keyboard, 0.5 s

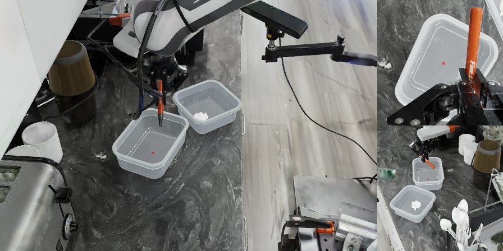R -68 630 785, 1 100 4, 100 -1 5, 12. Camera 779, 0 67 74, 100 1 0

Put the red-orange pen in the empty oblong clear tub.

> a11 f9 s13 k2 q3 j3 x12
